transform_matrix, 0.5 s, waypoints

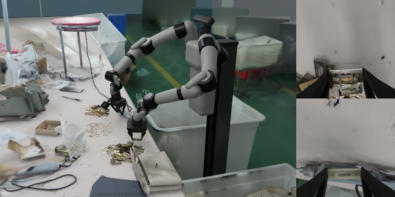R 429 -202 50, -20 -10 -98, 38 -93 2, 46. L 430 135 34, -6 -23 -97, -94 33 -2, 45. Camera 914 1637 828, -32 -88 -34, -94 34 0
right matrix: 0.906 0.376 -0.196 0.429 0.363 -0.926 -0.099 -0.202 -0.218 0.018 -0.976 0.050; gripper: 0.046
left matrix: -0.327 -0.943 -0.059 0.430 -0.914 0.331 -0.235 0.135 0.241 -0.023 -0.970 0.034; gripper: 0.045

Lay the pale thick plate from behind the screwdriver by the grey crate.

right matrix: 0.907 0.375 -0.192 0.432 0.365 -0.927 -0.085 -0.199 -0.210 0.007 -0.978 0.055; gripper: 0.042
left matrix: -0.326 -0.944 -0.056 0.431 -0.913 0.330 -0.241 0.135 0.246 -0.027 -0.969 0.036; gripper: 0.041
